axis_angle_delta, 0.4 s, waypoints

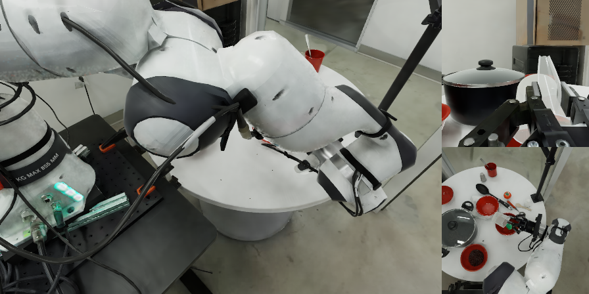R 566 -218 152, 31 94 16, 95 -31 -2, 26. Camera 61 -467 594, 45 47 -75, 69 -72 -4

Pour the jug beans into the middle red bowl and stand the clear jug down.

position: 0.2 -0.2 0.4; rotation: -0.95 -0.24 0.19 0.7; gripper: 0.0
